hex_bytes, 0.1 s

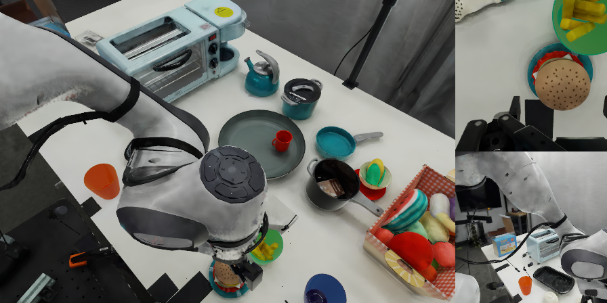R -1 599 160, -2 100 1, 69 2 -72, 88. Camera 688, 0 81 59, 100 0 0

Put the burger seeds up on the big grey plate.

7FE80384A800800800000
